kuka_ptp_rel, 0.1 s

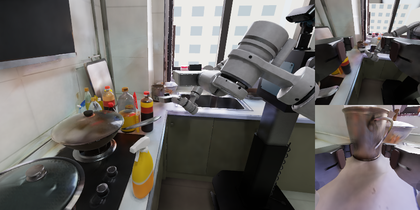R joints -29 98 143 38 36 -100 -43, 724 -524 266, 40 -88 -24, -91 -41 -1, 101. L joints -149 -42 132 -89 -136 63 58, 559 135 620, 9 -99 -14, -100 -9 -1, 100. Camera 636 881 767, 8 -92 -38, -100 -9 0

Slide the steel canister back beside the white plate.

R: PTP_REL {A1 0.17, A2 -0.85, A3 0.00, A4 1.04, A5 -0.10, A6 0.05, A7 0.31}
R: GRIP(100.5)
L: GRIP(101.4)
